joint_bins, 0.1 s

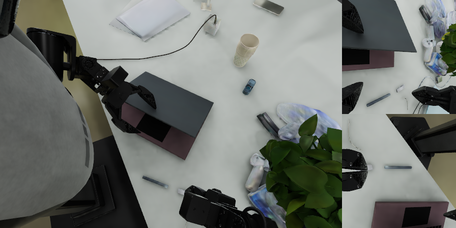R joints -91 -64 129 -106 -5 -22 47, 258 -192 78, -29 43 -86, 67 73 14, 0. L joints 46 19 -15 -150 -23 43 -37, 228 55 109, 48 -59 -65, -77 -63 1, 92. Camera 205 -188 706, 15 37 -92, 93 -37 0

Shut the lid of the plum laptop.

128 128 128 128 128 128 128 0 129 128 127 132 128 124 130 255
